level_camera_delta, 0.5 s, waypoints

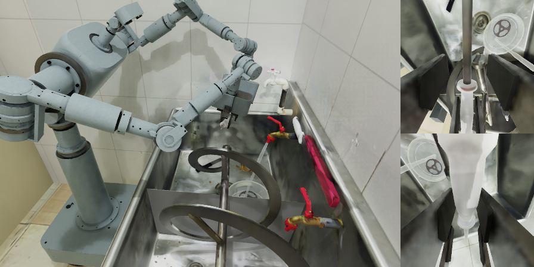R 109 541 868, -7 96 25, -92 -16 35, 27. L 138 546 942, -23 96 -18, 92 15 -35, 50. Camera 1018, 0 56 83, 100 0 0

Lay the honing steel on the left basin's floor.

R500500500500500500473 L497508497501501500450
